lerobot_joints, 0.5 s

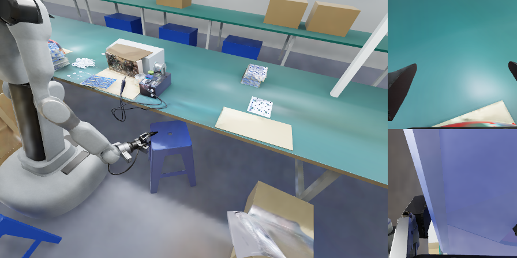R joints -81 78 57 32 104 -17 -64, 202 -574 -247, 88 -48 -8, -5 7 -100, 66. L joints 94 -10 -67 -100 -68 35 23, 541 455 218, 77 -30 -56, -36 -93 1, 98. Camera -459 -1032 590, 69 22 -69, 37 -92 8
{"right_j1.pos": -80.7, "right_j2.pos": 77.7, "right_j3.pos": 57.1, "right_j4.pos": 32.3, "right_j5.pos": 103.6, "right_j6.pos": -16.8, "right_j7.pos": -64.4, "right_grip.pos": 68, "left_j1.pos": 93.6, "left_j2.pos": -10.3, "left_j3.pos": -66.6, "left_j4.pos": -99.8, "left_j5.pos": -68.2, "left_j6.pos": 35.1, "left_j7.pos": 23.1, "left_grip.pos": 100}

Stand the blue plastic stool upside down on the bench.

{"right_j1.pos": -84.5, "right_j2.pos": 79.6, "right_j3.pos": 57.8, "right_j4.pos": 40.0, "right_j5.pos": 104.8, "right_j6.pos": -16.2, "right_j7.pos": -60.2, "right_grip.pos": 25, "left_j1.pos": 93.6, "left_j2.pos": -10.3, "left_j3.pos": -66.6, "left_j4.pos": -99.8, "left_j5.pos": -68.2, "left_j6.pos": 35.1, "left_j7.pos": 23.1, "left_grip.pos": 100}
